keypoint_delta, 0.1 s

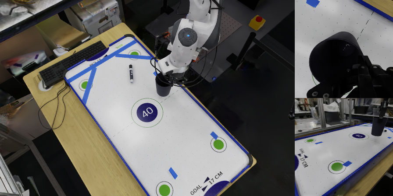R 98 951 561, -8 100 4, 90 9 -42, 4. Camera 1188, -2 89 45, 100 2 0

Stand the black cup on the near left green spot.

R519498481503501498496500503
